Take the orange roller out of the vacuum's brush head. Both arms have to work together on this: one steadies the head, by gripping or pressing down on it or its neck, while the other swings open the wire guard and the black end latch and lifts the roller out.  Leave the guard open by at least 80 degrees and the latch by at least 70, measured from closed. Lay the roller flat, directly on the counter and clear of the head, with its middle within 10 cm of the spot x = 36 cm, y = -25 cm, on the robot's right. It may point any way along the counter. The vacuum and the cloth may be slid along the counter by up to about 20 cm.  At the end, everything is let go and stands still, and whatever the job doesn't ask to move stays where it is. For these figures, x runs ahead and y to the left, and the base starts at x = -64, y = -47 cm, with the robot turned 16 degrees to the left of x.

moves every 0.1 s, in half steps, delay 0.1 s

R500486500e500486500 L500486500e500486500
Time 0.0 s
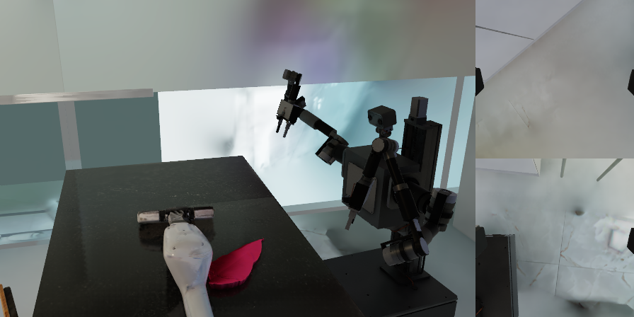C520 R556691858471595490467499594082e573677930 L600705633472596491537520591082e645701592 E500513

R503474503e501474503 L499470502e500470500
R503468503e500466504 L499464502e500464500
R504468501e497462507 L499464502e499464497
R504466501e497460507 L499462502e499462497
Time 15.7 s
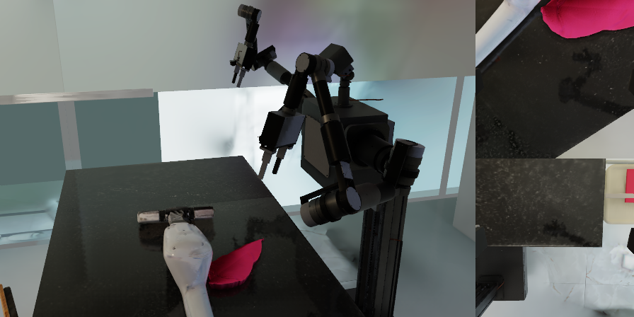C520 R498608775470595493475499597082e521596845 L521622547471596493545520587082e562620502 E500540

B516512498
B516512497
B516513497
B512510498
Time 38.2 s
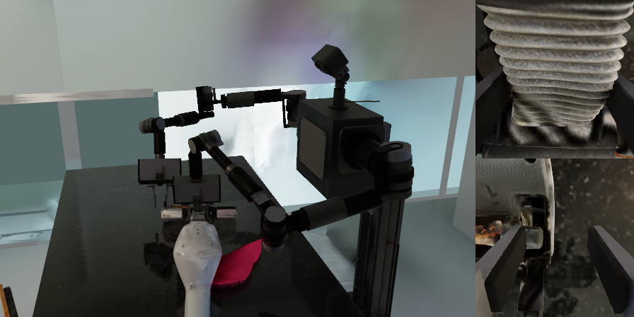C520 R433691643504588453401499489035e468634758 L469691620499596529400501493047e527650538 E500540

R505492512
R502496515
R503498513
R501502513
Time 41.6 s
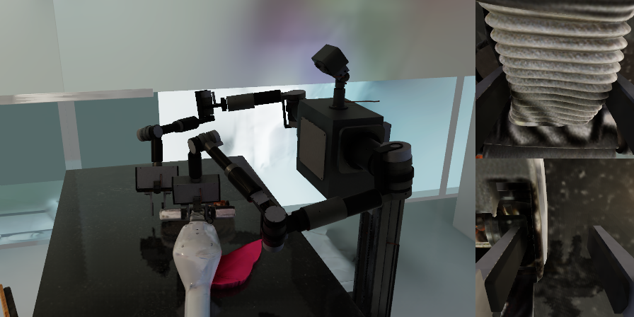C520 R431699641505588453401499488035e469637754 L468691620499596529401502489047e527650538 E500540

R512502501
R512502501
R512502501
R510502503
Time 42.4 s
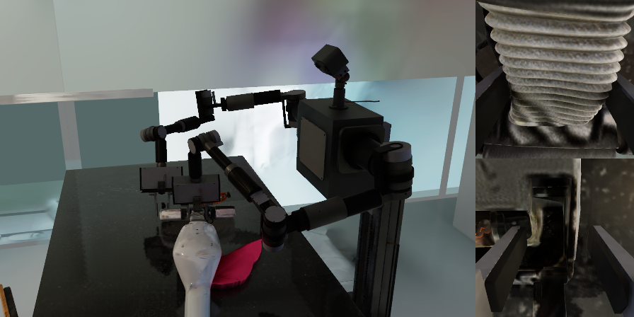C520 R435699641505588454401499488035e468638756 L468691620499596529401502490047e527650538 E500540

R499498502
R499494502
R498492501
R498492501
R500490500
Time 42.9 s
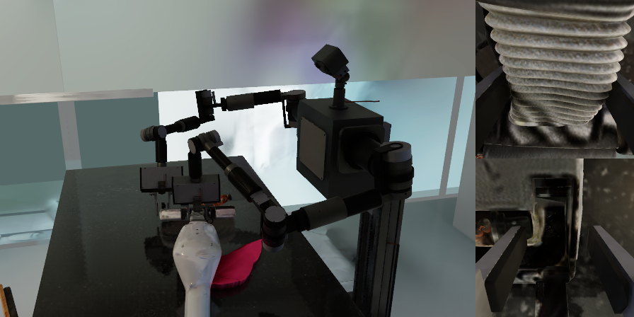C520 R435699641505588454401500488035e468637756 L468691620499596529401502490047e527650538 E500540

R499490502498500499500
R497486503
R495480505
R494462513
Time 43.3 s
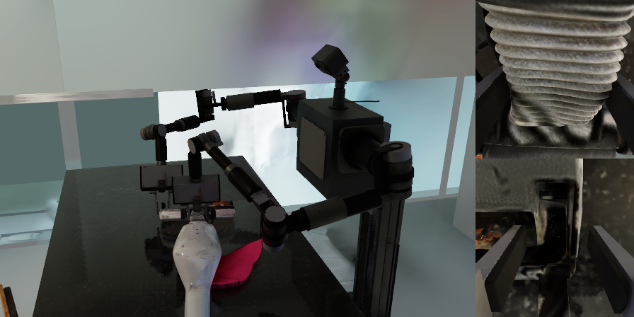C520 R435697641506588453401500487035e468636758 L468691620498596529401502490047e527650538 E500540

R495448526
R516460525500524485500
R539476519499546471500
R547484517500550469500
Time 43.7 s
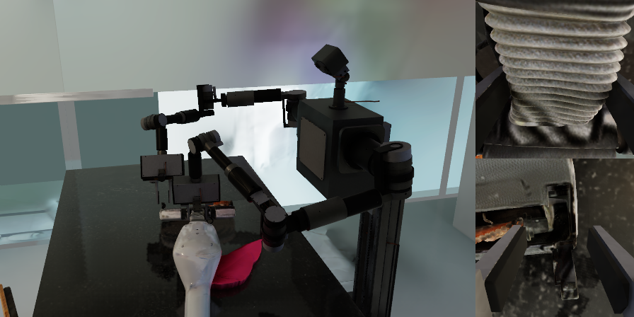C520 R438688646507587452401511505035e468633763 L468691620498596529401502490047e527650538 E500540

R547484519502552469500
R546484521500552469500
R547484519500552469500
R546486521501552467500
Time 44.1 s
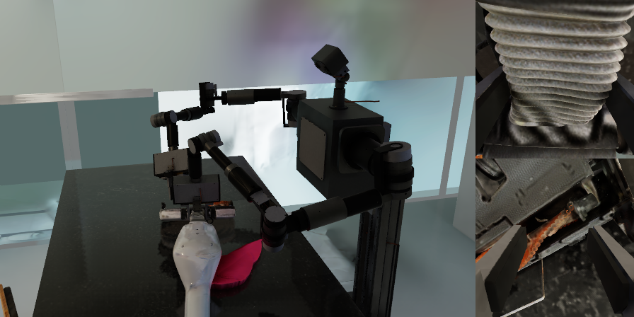C520 R449686649508586449416534543035e469632772 L468691620498596529401501490047e527650538 E500540

R547484519500550469500
R556492515501548471500
R565500511501546471500
R568504510499546471500
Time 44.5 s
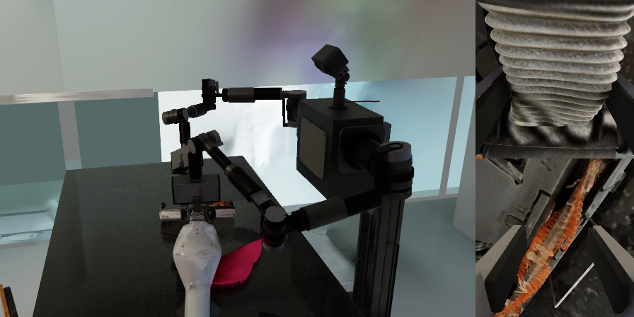C520 R461684652509584446448550570035e470630780 L468691620498596529401501490047e527650538 E500540

R568504510499546473500
R569504512501544473500
R570504510501544471500
R549516503500524484523
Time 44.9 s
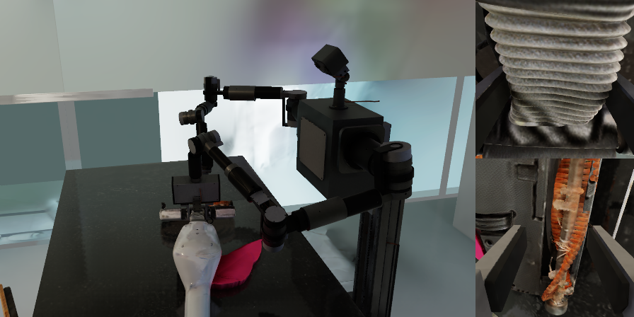C520 R476685654507582443488557581035e471628785 L468691620498596529401501490047e527650538 E500540

R532528498501504498523
R515518498500500500506
R504506499
R500500500
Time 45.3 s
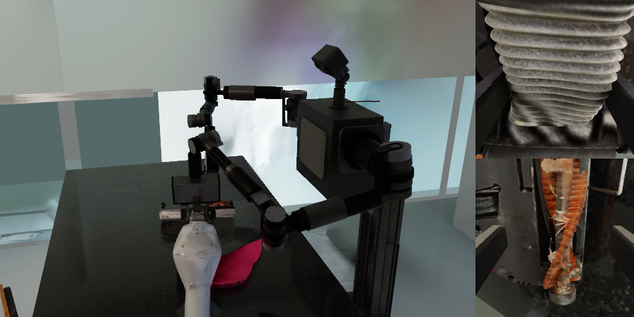C520 R479688654507582443490557581058e471629785 L468691620498596529401501490047e527650538 E500540

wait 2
R497516495499498502500
R497534489499494502500
R500536484
R503530482
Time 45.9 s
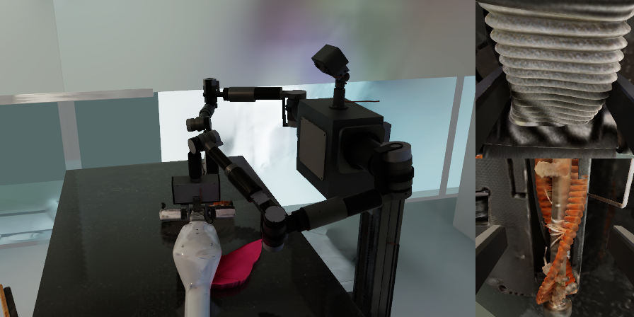C520 R479693652507582443487557581058e471631784 L468691620498596529401501490047e527650538 E500540

R503516488500500500494
R503504497500500500494
R502500501500500500487
R500500500500500500487
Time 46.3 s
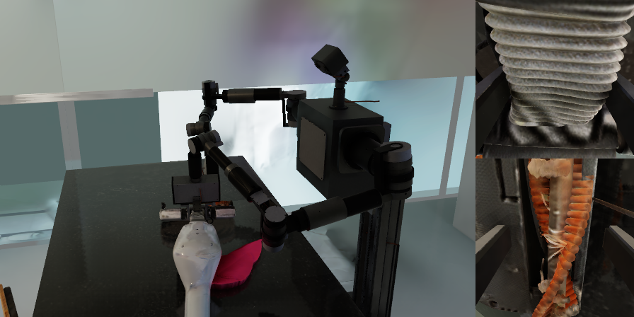C520 R479695650507582443487557581046e470633782 L468691620498596529401501490047e527650538 E500540

R500500500500500500487
R500500500500500500487
R500500500500500500487
R500500500500500500487
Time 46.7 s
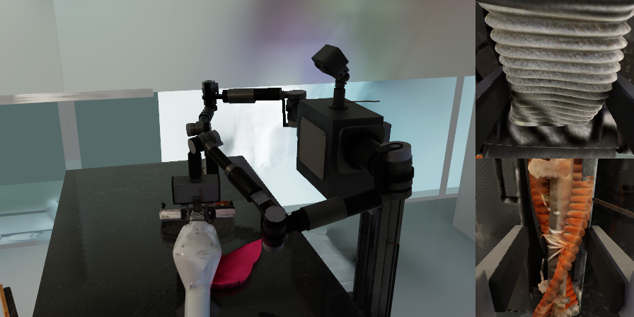C520 R479695650507582443487557581029e470633782 L468691620498596529401501490047e527650538 E500540

R500500500500500500487
R500500500500500500494
R500500500500500500494
R500500500500500500494
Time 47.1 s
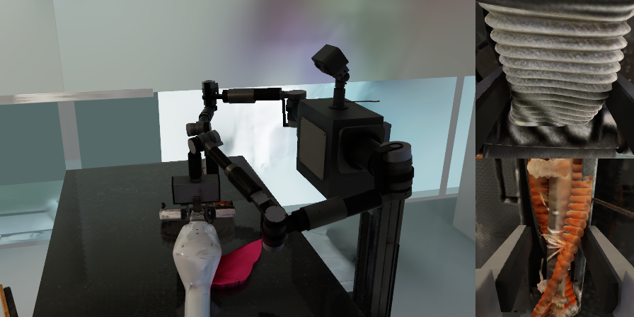C520 R479695650507582443487557581029e470633782 L468691620498596529401501490047e527650538 E500540

R500500500500500500504
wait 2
R500490506
R501482513
R500478516
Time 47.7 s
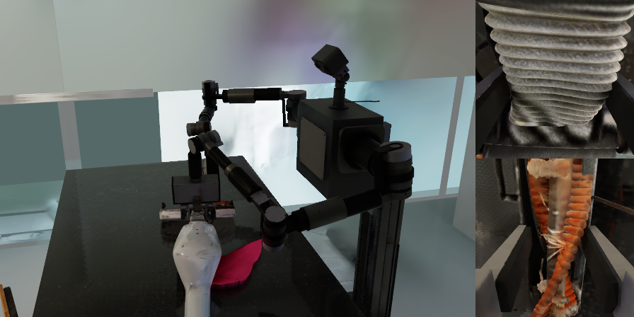C520 R480694651508582443487558581029e470632783 L468691620498596529401501490047e527650538 E500540

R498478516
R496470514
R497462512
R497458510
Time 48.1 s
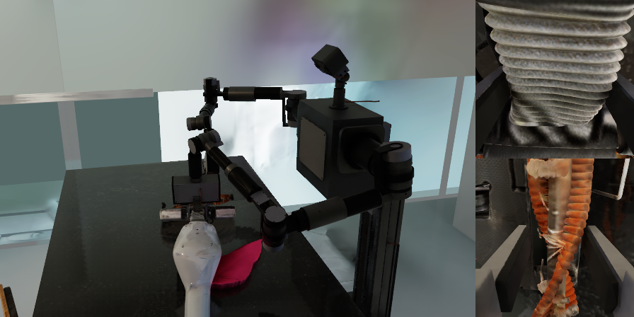C520 R479688654508582443487557581029e471629786 L468691620498596529401501490047e527650538 E500540

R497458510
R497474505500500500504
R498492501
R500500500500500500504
